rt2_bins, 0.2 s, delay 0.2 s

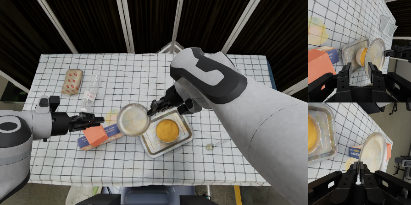R 427 -2 205, -28 68 -67, -27 62 74, 4. L 377 200 229, 24 -73 -64, 18 -62 77, 32. Camera 219 -12 833, 37 0 -93, 2 -100 1

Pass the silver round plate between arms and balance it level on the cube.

0 128 129 128 128 128 128 254 128 127 128 129 128 129 160
